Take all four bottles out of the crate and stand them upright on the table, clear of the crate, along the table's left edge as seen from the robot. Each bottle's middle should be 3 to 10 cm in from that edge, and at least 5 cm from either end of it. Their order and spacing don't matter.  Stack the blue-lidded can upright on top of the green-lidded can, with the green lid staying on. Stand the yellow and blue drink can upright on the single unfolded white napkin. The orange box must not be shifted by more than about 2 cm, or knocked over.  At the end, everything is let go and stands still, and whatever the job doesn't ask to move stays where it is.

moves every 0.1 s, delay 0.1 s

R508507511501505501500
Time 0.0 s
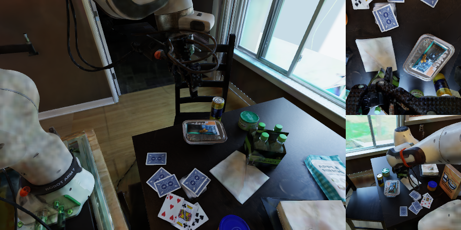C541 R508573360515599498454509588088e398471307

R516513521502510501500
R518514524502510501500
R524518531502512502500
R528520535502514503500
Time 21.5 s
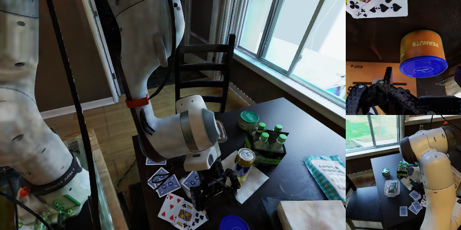C541 R532636295527576442590502544088e459488337

R509507504
R509506505
R508507505
R507506503
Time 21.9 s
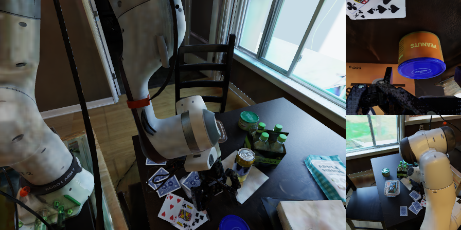C541 R533636296528577442589501545088e459489337

R505505501
R503502500
hold
hold
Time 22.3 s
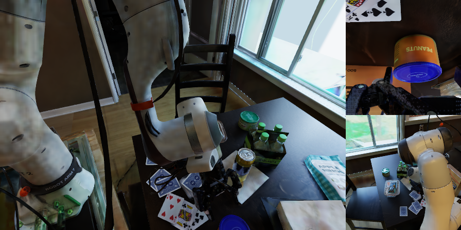C541 R534638296529577443589501546088e461490339

R500498500
R499498500
R499498500
R498499500
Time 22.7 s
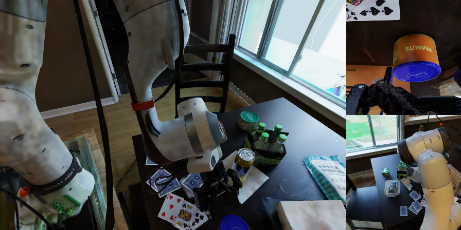C541 R534638296529577443589501547088e461490339

R498499500
R498499500
R498499501
R498499501
R498499501
R498499500
R498499500
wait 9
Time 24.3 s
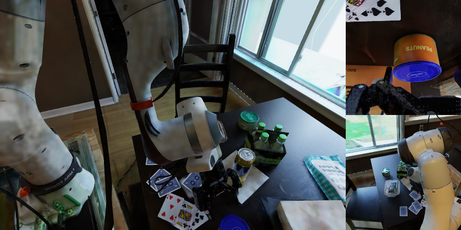C541 R534638296529577443589500546088e461490339

hold
R503511493
R505522486
R508530480
R512534477
R514531481
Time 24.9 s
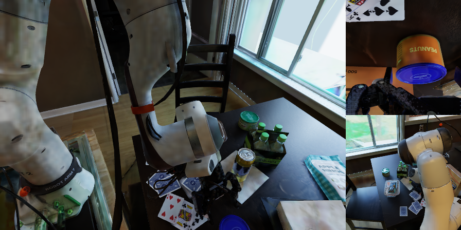C541 R533640293530577443589500546088e463492339

R515528484
R515526488
R513524488
R511523488
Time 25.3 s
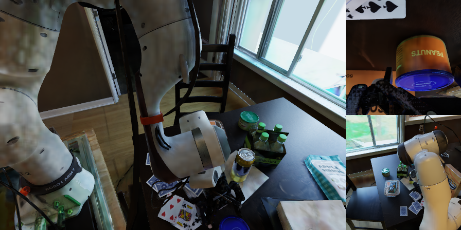C541 R536645289530577443589500546088e468497340

R510521489
R509520490
R508519491
R508519491
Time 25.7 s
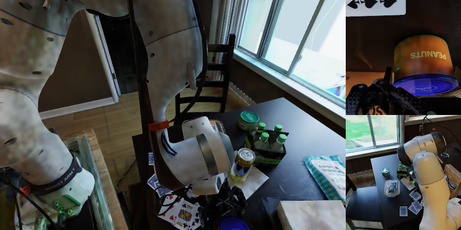C541 R538647286530576443589500546088e471500340

R508518492
R507517494e513514495
R505515497e511512495
R504514499
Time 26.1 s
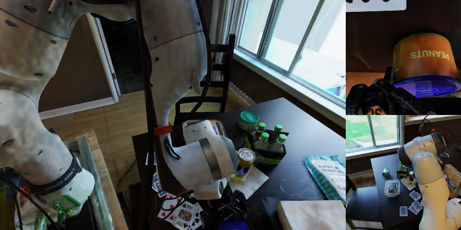C541 R539649284530576443589500546088e472502340

R504513499
R504512500
R504511500
R503508500
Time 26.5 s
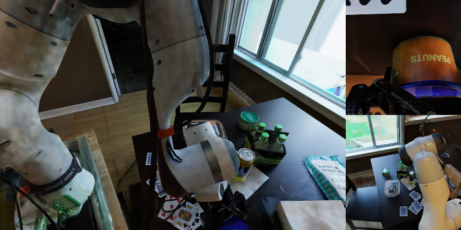C541 R539651284529577443589500546088e473503339

R503505500
R502501500
hold
R500498501
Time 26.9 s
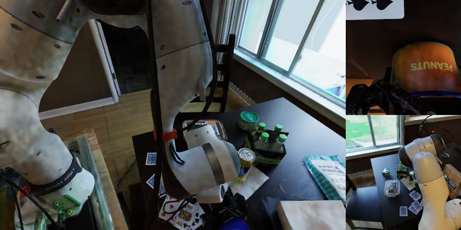C541 R540653284529577443589501546088e475505339

R500498501
R500498501
R500498501
R500498501
R500498501
R500498501
R500498501
R500498501
R500498501
R500498501
R499498500
hold
R498499499
R498499499
R498499499
R498499499500500500460
R498499499500500500460
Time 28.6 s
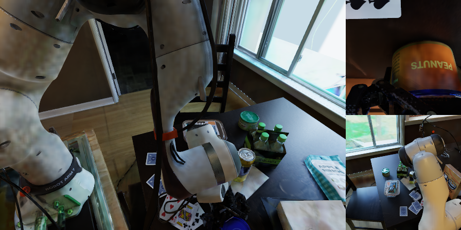C541 R540652284530577443588500547087e475505339

R498499499500501500460
R498499499500501500460
R498481499500501500460
R498463499e477467484
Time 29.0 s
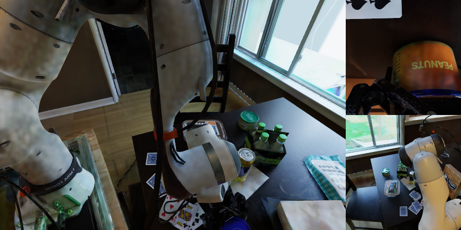C541 R540652284530577443588500547086e474504338

R499441499e462449476
R498424500
R496414500
R492411500
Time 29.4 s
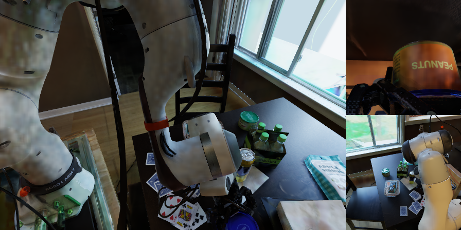C541 R542638284530577444589499546086e467494334

R492414509
R493417517
R498437530499498502490
R503455539499496503490
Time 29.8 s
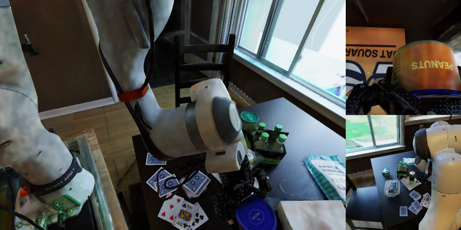C541 R544614285531576444589498546086e449479323

R507470543499496503490
R505484532499497504490
R509492533498497503490
R514496534498497503490
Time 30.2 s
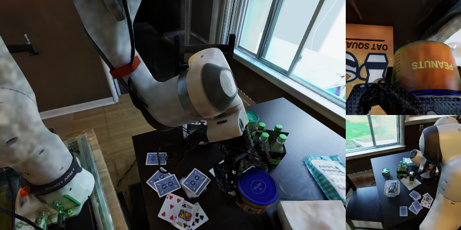C541 R545604296534577446587497550086e440475320

R520497540497497503490
R519498533497498503490
R522500535497497502490
R523503536497497502490
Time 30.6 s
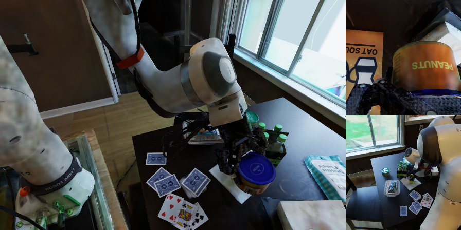C541 R548603307535578448585497553086e440475323

R525505541496497503490
R522505534496498503490
R523506536496497503490
R525506538496497502490
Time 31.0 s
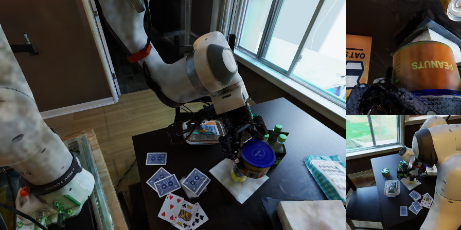C541 R552602317537578450583497556086e442476327

R526506543496497502490
R522506535496498502490
R522507538496497503490
R523508540496497503490
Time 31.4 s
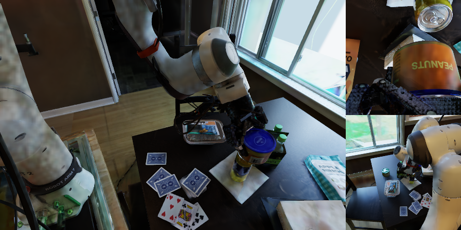C541 R558602328539578451581497559086e445478331

R525507545497497503490
R521507537497498502490
R522508540497497502490
R522509541496497502490
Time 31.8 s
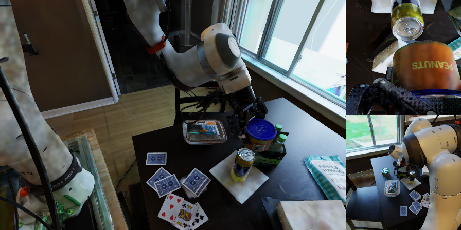C541 R563602338541578452579496562086e448481336

R524510546496497503490
R520510539496498503490
R520511542497497503490
R521512544497497503490
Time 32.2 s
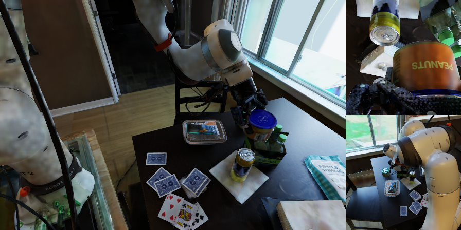C541 R568601349543578453576497564086e451484340

R522511548497496503490
R518511541497497503490
R519512543497497502490
R519513545497497503490
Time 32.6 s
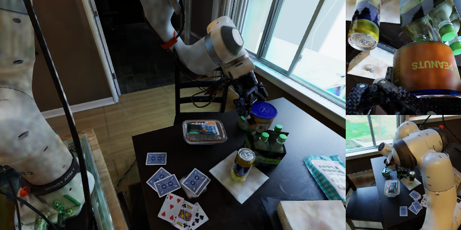C541 R573601359545577455574497567086e454488345

R521513550497497503490
R517514542497498503490
R518515544497497503490
R518516546497497503490
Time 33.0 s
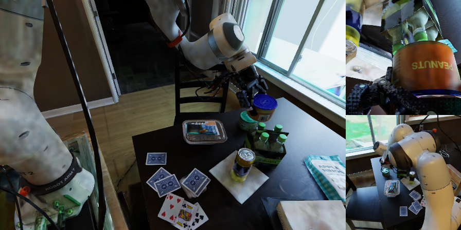C541 R578601370546577456572496570086e457492349

R520516551497496503490
R516516544497497503490
R516517546497497503490
R517517548497497503490
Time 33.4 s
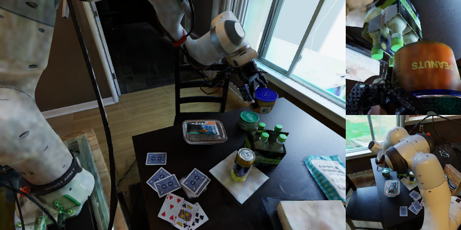C541 R583600380548577457569497572086e460498353

R519517553497497503490
R515518545497497503490
R514525546498497503490
R514532547498497503490
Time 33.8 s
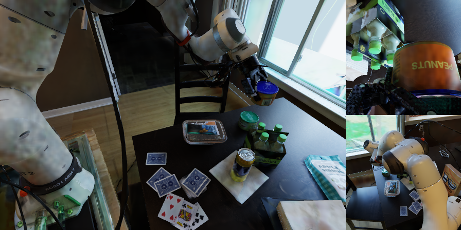C541 R588600391550576458567497574086e464504358

R515537550498496503490
R511549541498497504490
R507559531498498504490
R502563521498499504490
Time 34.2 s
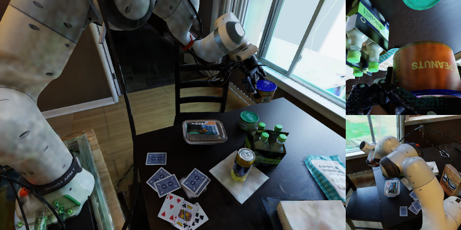C541 R592605401552576460564497576086e467513362

R500558516498500504490
R499551514499500503490
R498544514
R497539513
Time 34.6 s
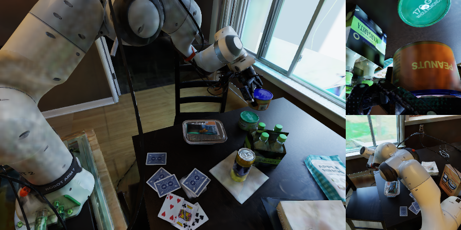C541 R593617402551575458564500577086e470522365

R497535513
R496533513
R496532512
R496531512
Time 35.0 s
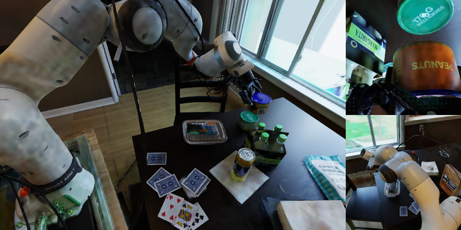C541 R593621402551575457564500577086e471526365

R496531512
R496531512
R495529512
R495527512
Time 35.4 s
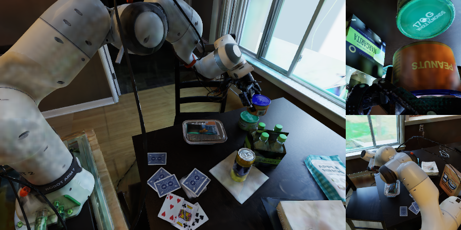C541 R594624402551575457564500577086e472528366

R495524512
R495522512
R495521512
R495522511
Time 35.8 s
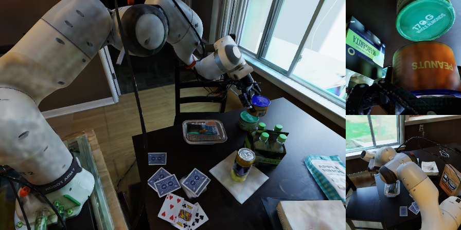C541 R594625403551575458564500577086e472529366

R495520510
R496515508
R498507505
R499500503
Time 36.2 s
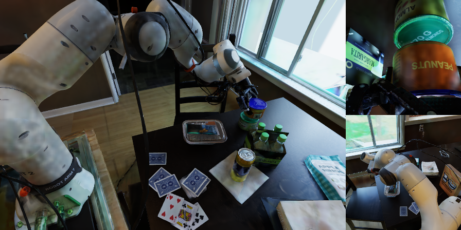C541 R593631405549576458564500577086e473533367

R500496501
R500495499
R499497497
R498498496
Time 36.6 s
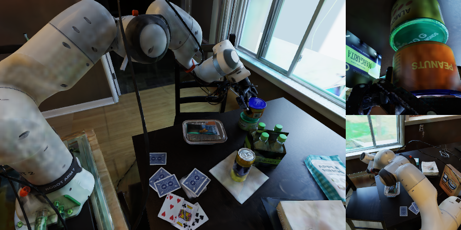C541 R593631406550577459564499577086e473534367

R498499496
R498499496
R497499496
R497499497
R497499498
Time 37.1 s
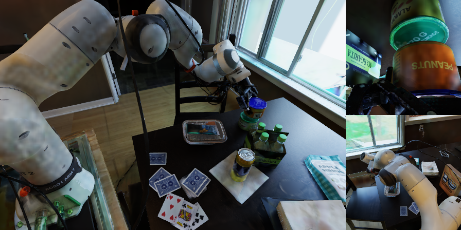C541 R593631406550576459564500577086e473534367

R497499498
R497499499
R497498499
R498498500
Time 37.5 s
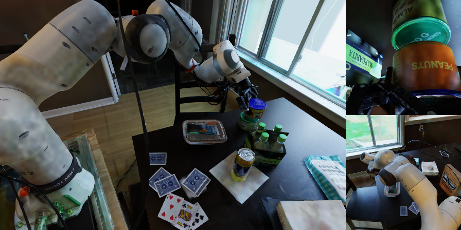C541 R593631405549576458564500577086e473534367

R499497500
R499498500
hold
hold
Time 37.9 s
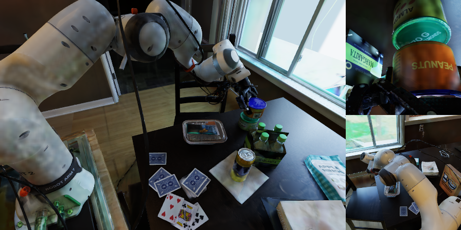C541 R592631405549576458564500577086e472533367

hold
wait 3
R499505502
R498509503
R497511503
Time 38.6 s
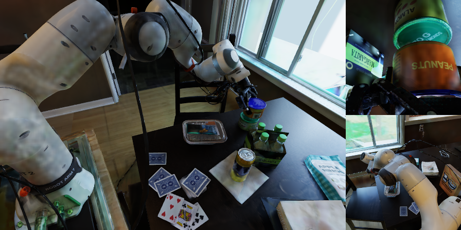C541 R592631405549576458564501577086e472533367

R498512504
R499513504
R500514504
R501515505
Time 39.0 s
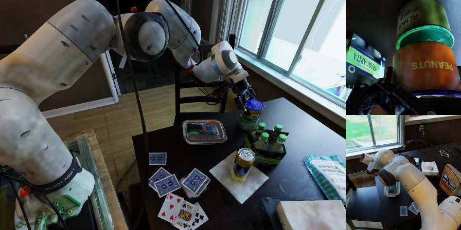C541 R590632406548577458564502577086e472533368

R502516505
R503513505
R504511505502501498490
R505509505502501498490
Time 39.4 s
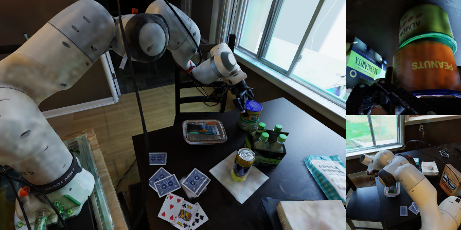C541 R589635406548577457563503577086e472533368

R506507505502501497490
R506507505502501497490
R506507505502501497490
R506507505502500498490
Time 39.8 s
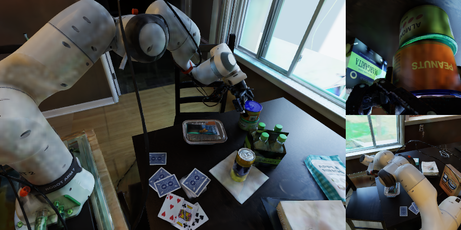C541 R589635406548577457564503577086e472534368

R506505505
R506503503
R505500502
R504500500
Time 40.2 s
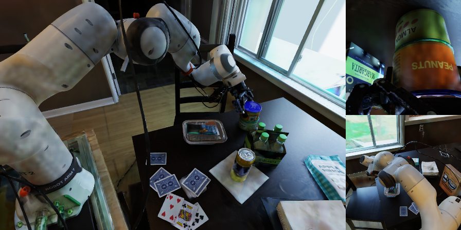C541 R590637407549577458564501577086e472536368

R502500499
hold
hold
hold
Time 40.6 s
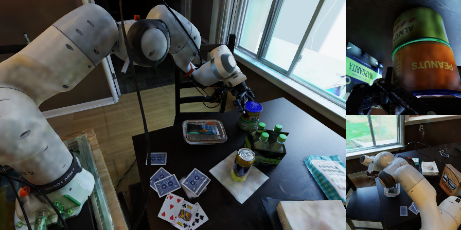C541 R591637407549577459564500577086e472536368

hold
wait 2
R499499500500500500514
hold
hold
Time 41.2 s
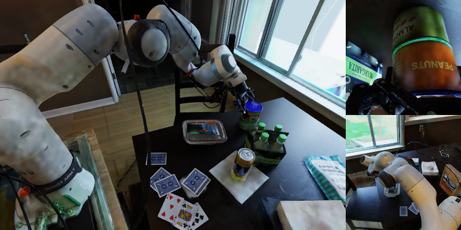C541 R591637407550576459564500577087e472536368

hold
R489499508
R480498515
R470483523
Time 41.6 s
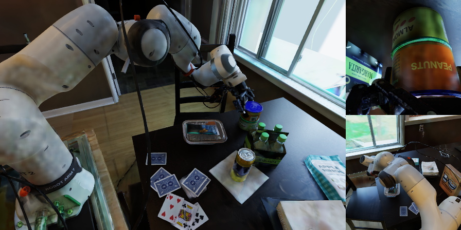C541 R590637408550576459564500577088e472536368

R462469528
R462455520
R466446508498502502500
R474455493496496507500
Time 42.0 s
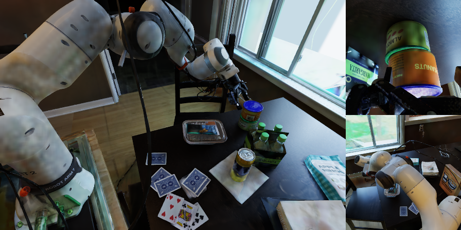C541 R584630417551576461562498578088e469531371

R481467482494490512500
R485481474492484517500
R487489470492481519500
R488492470492479520500
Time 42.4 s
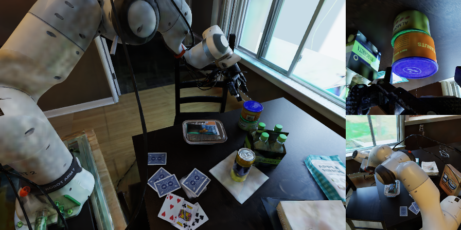C541 R581620416549579462554507584088e467521368

R489493471493478519500
R488493473494477519500
R488493475495477519500
R487494475496477519500
